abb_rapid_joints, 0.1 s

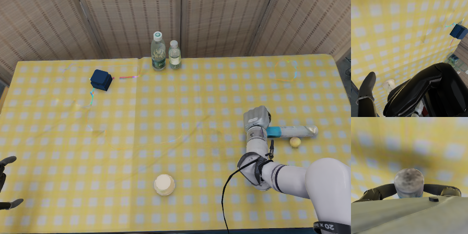R joints 75 -85 -1 -76 19 52 -82, 493 -304 70, -19 -28 -94, 97 6 -22, 38, tips -14 98 120, -25 129 136, -30 87 92, -42 91 72, -59 88 68. L joints -2 -65 -2 -90 87 89 4, 305 432 217, 48 -44 -76, 87 9 49, 104, tips 11 63 140, 21 158 138, 32 81 94, 39 80 74, 53 87 60. Camera 204 -10 872, 40 1 -92, -1 -100 -1
T_ROB_R: MoveAbsJ [74.5,-85.0,-1.4,-75.8,19.4,52.3,-82.0], vmax, fine, tool0;
T_ROB_R: g_MoveTo 37.5;
T_ROB_R: Set_thumb [-13.8,98.1,120.0];
T_ROB_R: Set_index [-25.4,129.2,135.7];
T_ROB_R: Set_middle [-29.8,86.8,92.1];
T_ROB_R: Set_ring [-41.8,91.4,71.6];
T_ROB_R: Set_little [-59.1,88.3,68.2];
T_ROB_L: MoveAbsJ [-2.0,-64.8,-1.8,-90.4,87.3,89.0,3.5], vmax, fine, tool0;
T_ROB_L: g_MoveTo 104.0;
T_ROB_L: Set_thumb [11.1,63.0,139.6];
T_ROB_L: Set_index [21.3,157.5,137.6];
T_ROB_L: Set_middle [31.8,81.2,93.7];
T_ROB_L: Set_ring [38.8,80.2,73.9];
T_ROB_L: Set_little [53.1,86.9,59.6];

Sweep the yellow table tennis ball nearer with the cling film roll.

T_ROB_R: MoveAbsJ [74.3,-84.5,-1.3,-77.8,19.6,54.1,-81.4], vmax, fine, tool0;
T_ROB_R: g_MoveTo 0.0;
T_ROB_R: Set_thumb [-13.8,97.9,120.3];
T_ROB_R: Set_index [-25.4,129.0,135.7];
